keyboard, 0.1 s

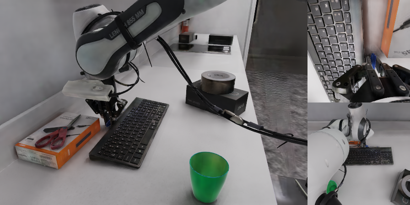R -140 361 634, 6 99 14, -95 1 33, 13. Camera 380, 0 42 91, 100 0 0

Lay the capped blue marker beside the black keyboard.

> x12
